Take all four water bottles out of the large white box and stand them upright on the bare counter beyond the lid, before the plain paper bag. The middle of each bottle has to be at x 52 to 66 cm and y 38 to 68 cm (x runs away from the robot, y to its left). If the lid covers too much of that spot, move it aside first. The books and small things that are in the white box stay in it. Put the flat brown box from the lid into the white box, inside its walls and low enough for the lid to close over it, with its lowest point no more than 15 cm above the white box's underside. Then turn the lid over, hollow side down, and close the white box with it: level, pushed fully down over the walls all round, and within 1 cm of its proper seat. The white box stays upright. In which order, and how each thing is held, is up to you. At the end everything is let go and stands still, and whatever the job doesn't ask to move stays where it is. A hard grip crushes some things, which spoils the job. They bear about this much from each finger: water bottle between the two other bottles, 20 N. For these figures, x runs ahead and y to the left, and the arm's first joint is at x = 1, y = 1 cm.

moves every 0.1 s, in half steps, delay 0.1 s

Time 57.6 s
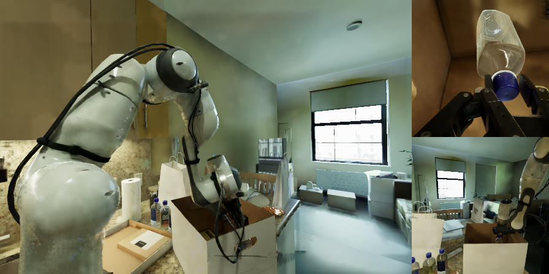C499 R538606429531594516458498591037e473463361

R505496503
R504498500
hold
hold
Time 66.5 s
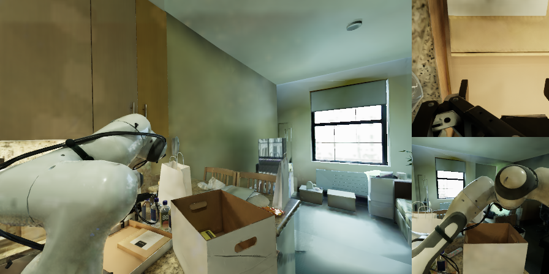C499 R386629488501600498454499411088e438504399

R493496501
R498498499
hold
hold
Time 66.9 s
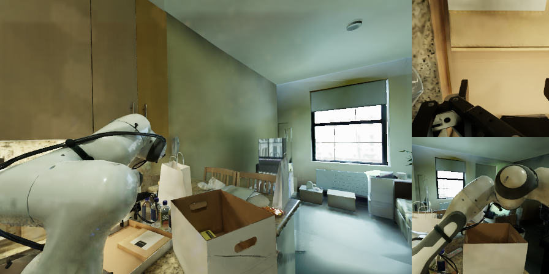C499 R385628488501600498454499411088e438504400

R501526498
R501550498
R503574499
R503588503
R502586510
R500580515506500501500
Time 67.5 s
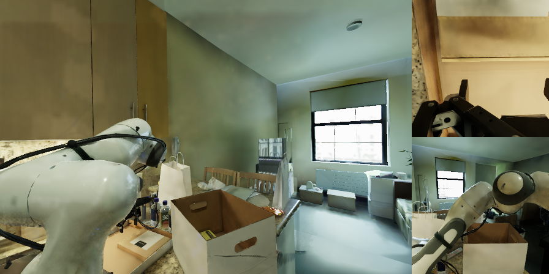C499 R386637486501600495454496411088e438509401

R498560519508500502500
R497544521508500502500
R506526516508500502500
R517512510508498502500
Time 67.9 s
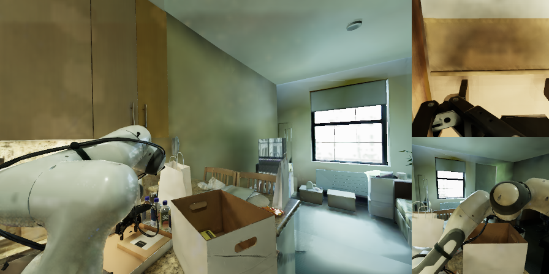C499 R386646486501600495454496411088e437516402

R533506500508498502500
R547502489508500502500
R550502481506500501500
R549496474
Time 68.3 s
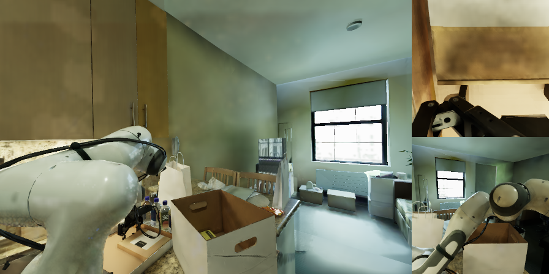C499 R390648486501600497454497411088e438516402

R537490477
R527490479
R519490482
R515490487
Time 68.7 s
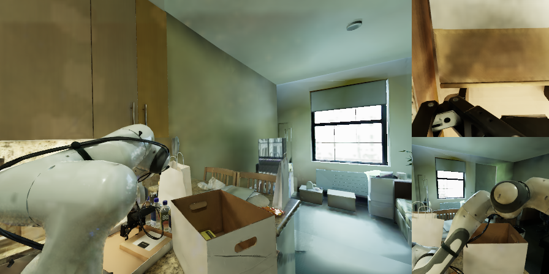C499 R394648485500600497454498411088e441514401

R511492485
R506498483
R501502483
R498506486
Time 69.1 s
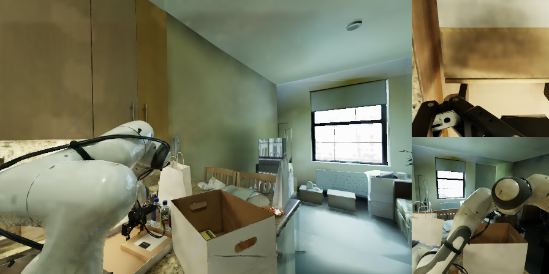C499 R395646485501600499455500411088e441511401

R498506490
R500506496
R501506498
R502504501
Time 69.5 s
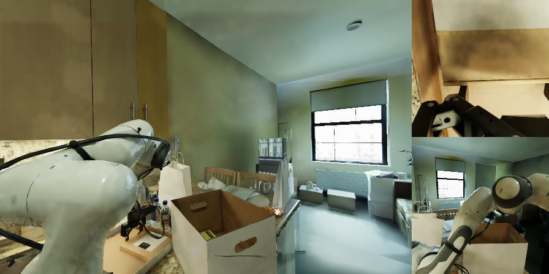C499 R395646483501600499454499411088e441510401

R502504501
R502504501
R499504502
R499504502
R499504502
R499504502
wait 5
R503504499
R507504499
R508498497
R511494496
R513484495
R514474493
R517452492
R519430491
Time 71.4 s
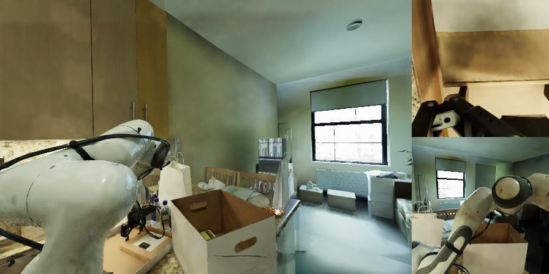C499 R395646483501600499454499411088e442509401

R524402487
R526382481
R535368472
R541362464
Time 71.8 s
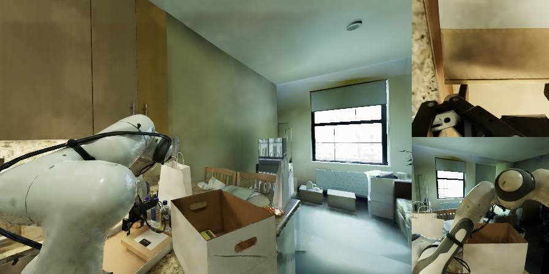C499 R397637485500600501454501411088e444504399

R548364454
R556368446494498499500
R563376439494496499500
R570384433494494499500
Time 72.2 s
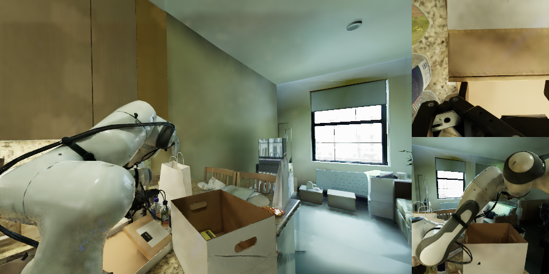C499 R402620483501600501452501412088e449491394

R579394429496494500500
R585402425496494500500
R591412421494494499500
R597420419494494499500
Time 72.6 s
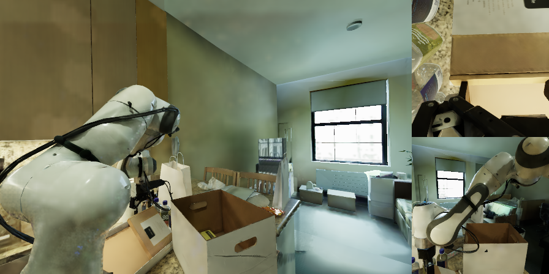C499 R411606479500600501452501412088e454478385

R600434416494494499500
R600444416494494499500
R596456416496494500500
R590466418496494500500
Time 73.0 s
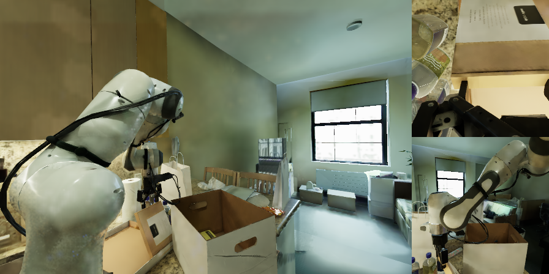C499 R426595471500600500452500412088e458467375

R584478422496494500500
R576486427497494501500
R561494434497492501500
R552500440498492504500
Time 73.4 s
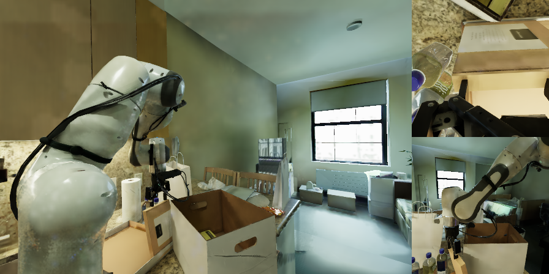C499 R439590464502600498451500413088e460461367

R526476453500492504500
R505452460502492505500
R487450470502508505500
R484450477504524502500
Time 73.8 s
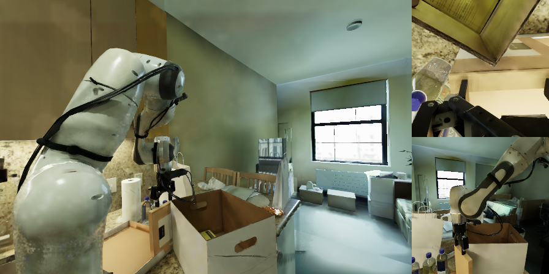C499 R445589460501600497451498413088e460459363

R485458480504548502491
R486466478502566501491
R487470476502578501487
R489472477503584499494
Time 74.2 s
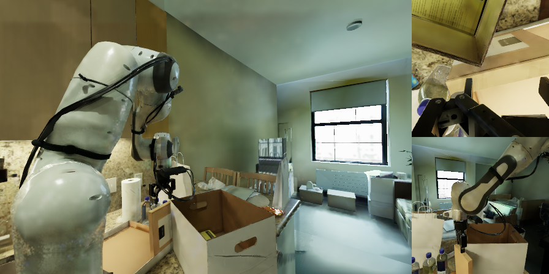C499 R444585458500600497431498428078e457456359

R489474477503588499490
R489474477503590497495
R493476472503590499490
R493476472503590499494
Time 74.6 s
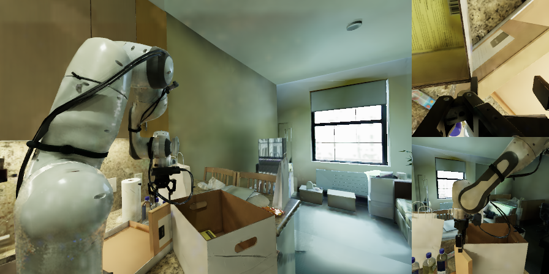C499 R443583455499600497404498471066e453453357

R491474476503590499489
R490474478503590497494
R488474479503584499489
R488474479504576500494
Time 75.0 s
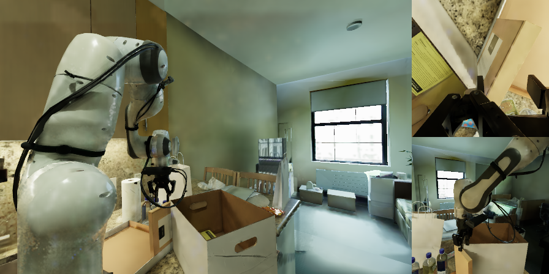C499 R444582453499600497401499512055e450452355

R489476482504560500495
R490478484503546499500
R488482488503528499500
R487484490504516502500
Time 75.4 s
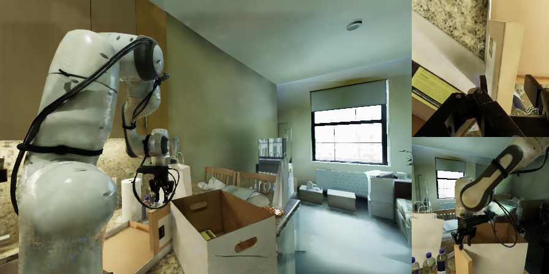C499 R444580452499600498409500541049e448451353

R487486490504508502500
R488488492
R488488492
R487488494
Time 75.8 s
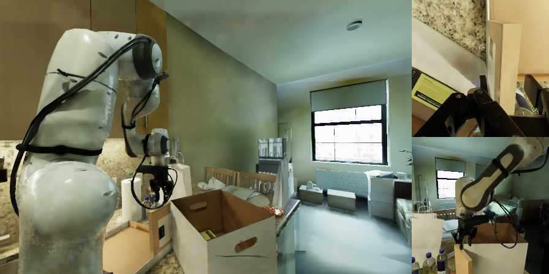C499 R443580451499600498411500546049e447450352

R489488495
R494490499
R497496501
hold
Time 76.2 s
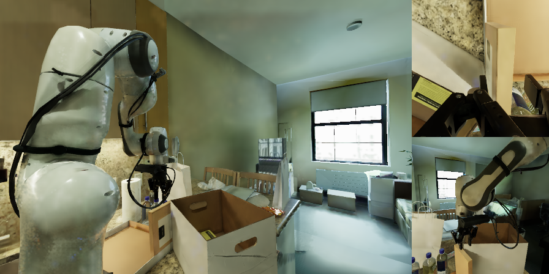C499 R442578451499600499412499547049e445450350

R502504501
R501504503
hold
R498502504
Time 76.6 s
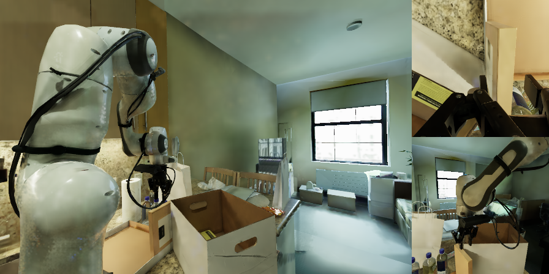C499 R442578451499600500412499547049e445449350

R498502504
R498502504
R498502504
R498502504
R498502504
R498502504
R498502504
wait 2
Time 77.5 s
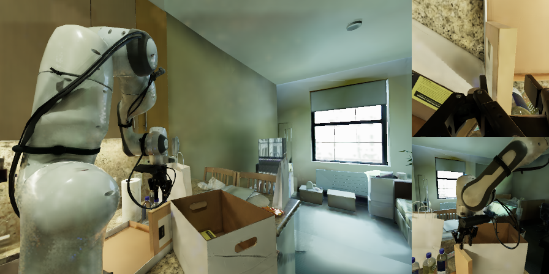C499 R442579450499600500411499546049e445449350

hold
hold
hold
hold
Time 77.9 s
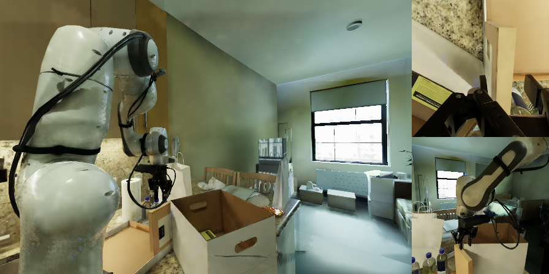C499 R442579451498600500411499546049e446450351

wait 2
R497520505497500497500
R494540513495500491500
R493560515495500491500
R493574515497502492500
R499570513498504495500
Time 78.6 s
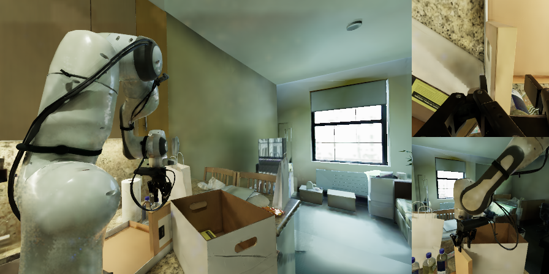C499 R441583452501600498411501545049e448451354

R505562509
R507538508502504496480
R507520508502504496480
R506506507503504495483
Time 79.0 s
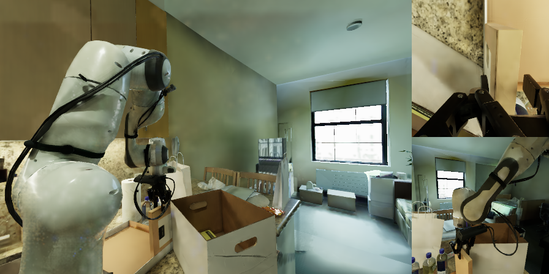C499 R441592452500600497411501545041e452455360

R506500507503502495493
R505498504503502493500
R505500504503502495500
R504500502501502494500
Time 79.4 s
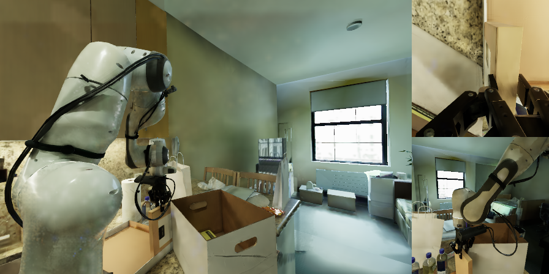C499 R441592453500600497411501545029e452455361

hold
hold
hold
hold
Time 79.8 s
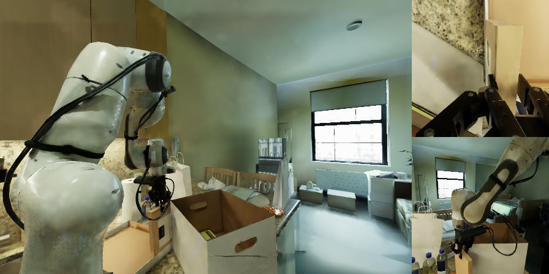C499 R441592453502600498411503546029e451455361

R503498499500500500471
R501498498500500500471
R501498498500500500474
R501500498500500500479
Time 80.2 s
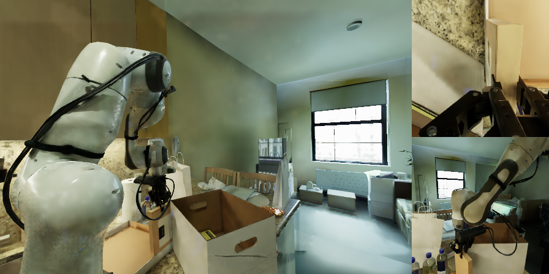C499 R441592453503600498411503546021e451455360

R499466497500500500479
R498434499500500500479
R491384514
R483346523
R481318535496498505490
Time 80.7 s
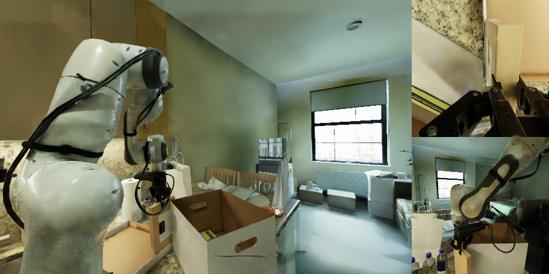C499 R441582456503600499412503548021e449453357

R482310544492496507490
R497312545487490518490
R507318547483484527490
R534328542483474536490
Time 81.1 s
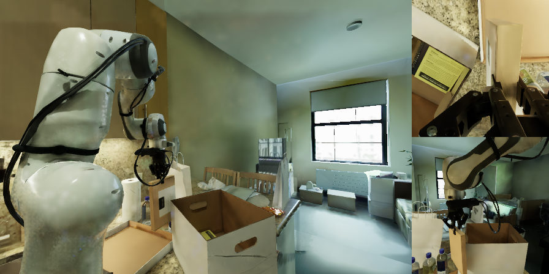C499 R440553463501600496412503546021e445450352

R552334539485468542490
R581354529488460545490
R603370521492454547490
R624400502497448545490
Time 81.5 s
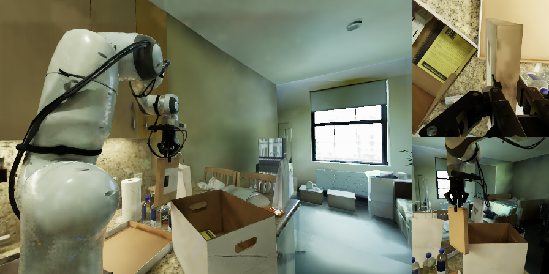C499 R453529466488599489406492532021e450452353

R638422491504446544490
R648450476509444537490
R651466464514442533490
R648488451518440528490
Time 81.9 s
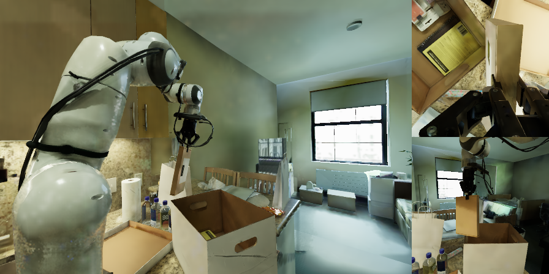C499 R475520463478597487403480511021e458454356

R645504443520440523490
R641524437521440516490
R638538434521442512490
R633560431519446507490
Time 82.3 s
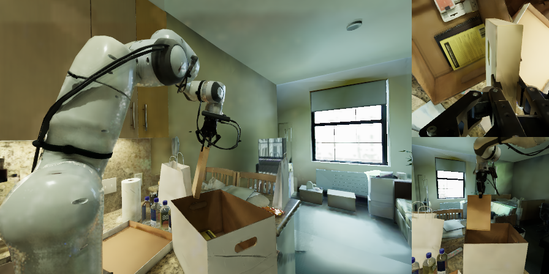C499 R503522452475596488406473479021e466455353

R632576433520450500490
R628598433515458496490
R621612433512466492490
R607628435509476491490
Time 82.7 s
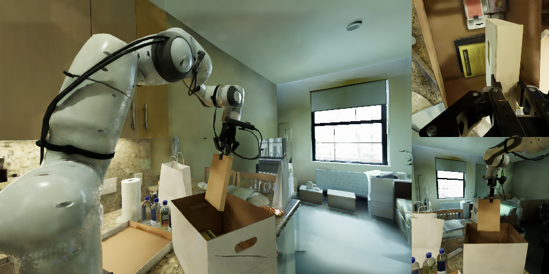C499 R522532442478597490411476462021e470456350

R596640436507482490490
R575654442506486492490
R560664446503488493490
R536674455504490495490
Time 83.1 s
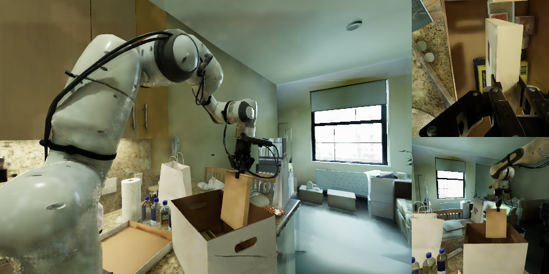C499 R539556432485598490412482455021e475458349

R519678465503490497490
R501664474504492500490
R490646482504492502490
R489610491504494500490
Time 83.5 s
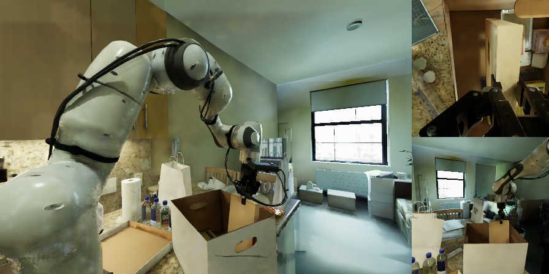C499 R541579427486598489413482454021e481461350

R489582495504494500490
R494544499504496500490
R497520501
R499504502
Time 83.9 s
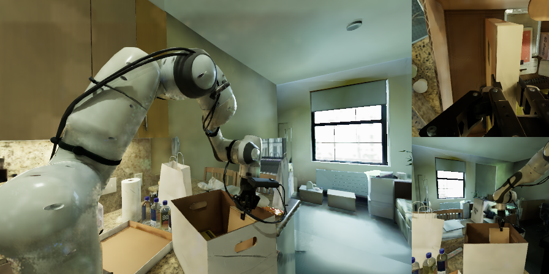C499 R540592426485598490413482453021e485465351

hold
hold
hold
hold
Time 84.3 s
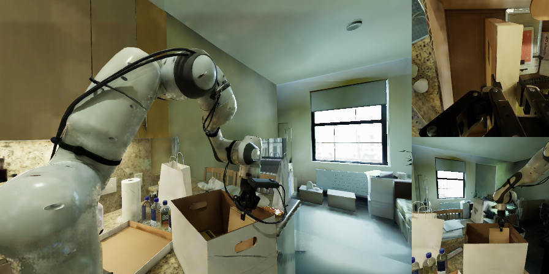C499 R540591426485598490413482453021e485465352

hold
R496500498
hold
hold
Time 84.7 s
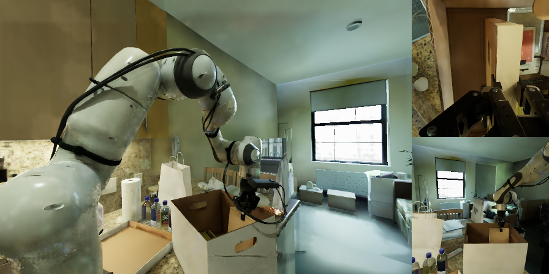C499 R540592426486599491414483452021e485465352

R499496497
R499496497
hold
hold
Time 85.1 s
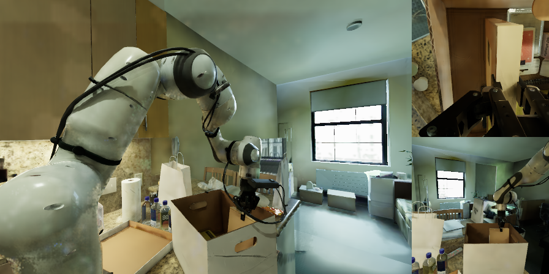C499 R540592426486599491414483452021e484465351

hold
hold
hold
R499500502502500501519
R499500502502500501519
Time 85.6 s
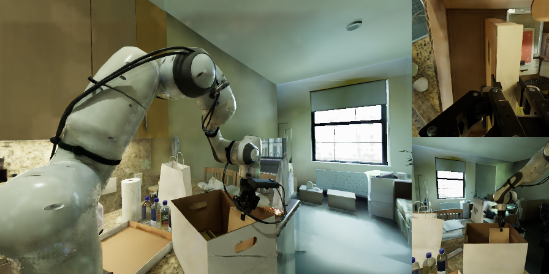C499 R540592426486599491414483452021e484465351

R499500502500500500519
R500502500500500500511
R490474502
R480446506
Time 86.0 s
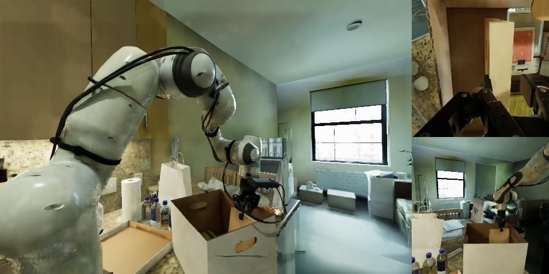C499 R540591426486599491414484452040e483464351

R443418509490482498500
R407398510478462496500
R371398509468446494500
R355406508461436489500
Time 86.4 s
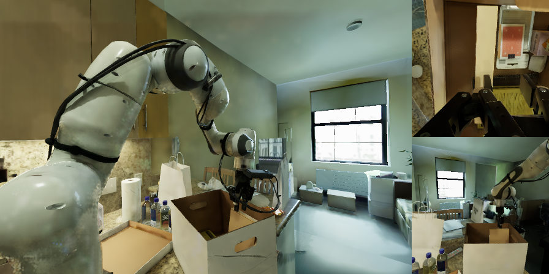C499 R533581428487598487419482444040e478460351

R352426502460430486500
R357442496458428485500
R363458492460428486500
R370468491460430486500
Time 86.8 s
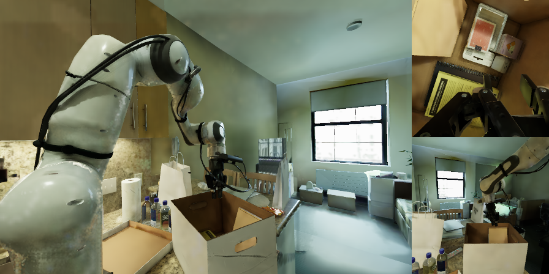C499 R505569432502594466445473421040e464455353

R375478493462430487508
R380484498462428487508
R384492499463428485509
R385496502465428484500
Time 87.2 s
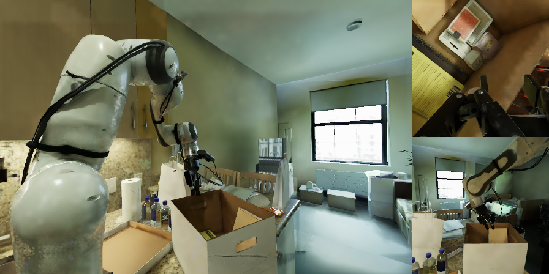C499 R486567431519587455472461412048e457454355

R386506505467428485505
R386516509467426485500
R388526510469426486505
R387532512471426487500
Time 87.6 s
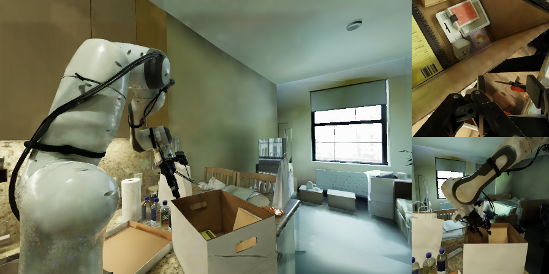C499 R463569431544577455507447416053e450455360

R389540513474426486510
R388544514474426484507
R389550513476426485506
R386556513479424484500
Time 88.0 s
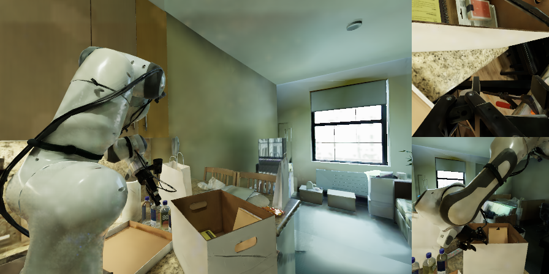C499 R444576430564569466534436431063e444458366

R387562512481424485500
R388568510483424484500
R389574506487424485500
R387580505489424486500
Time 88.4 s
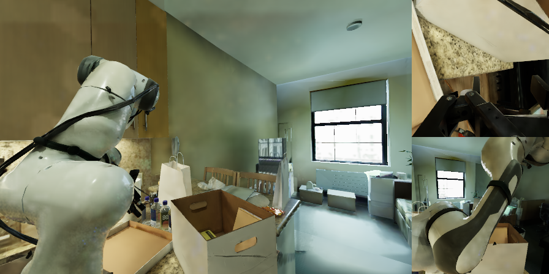C499 R428586428576564485551428452063e438463373

R389588502491424487500
R388596499492422488500
R388606495494422489500
R388614490496422489500
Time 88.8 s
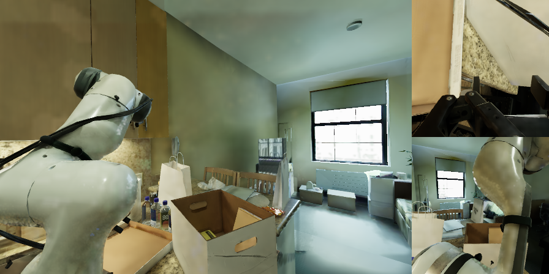C499 R412598425580558513560422480063e430470380

R395626485498422490500
R401636481499422493500
R416646481501426494500
R430650481502430496500
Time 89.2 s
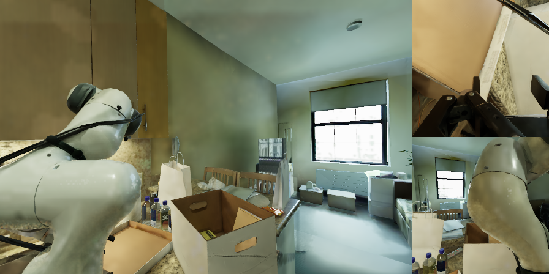C499 R398616419572555542557418509063e419481386

R455640497504450500500
R477626511505468503500
R483586523506486505500
R479552530507494508500
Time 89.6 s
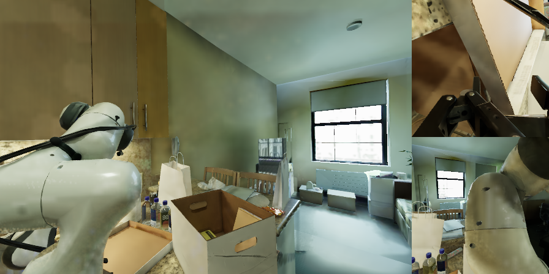C499 R395634415561553559548416526063e411492390

R472528531508500510500
R476524524508500510500
R473520521508500510500
R473518521508500510500
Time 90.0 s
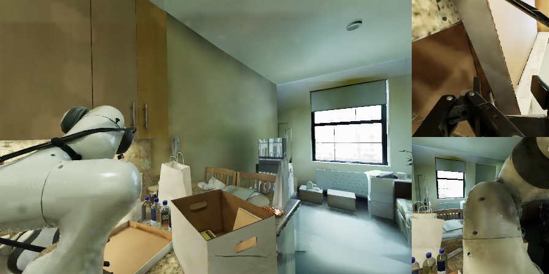C499 R395637417559553560549417526063e410496391

R477516516507500508500
R484512510505500504500
R491508505
R497502501
